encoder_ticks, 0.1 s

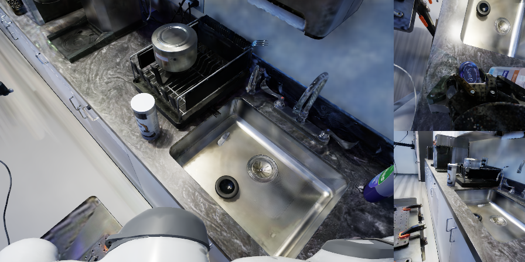R joints -39 38 -12 -88 23 111 18, 477 -443 51, 6 32 -94, 98 16 12, 58. Camera 227 -191 798, 40 36 -84, 68 -74 1
1604,2481,1914,1051,2315,3311,2258,58

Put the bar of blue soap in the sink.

1653,2383,1905,925,2295,3353,2298,18
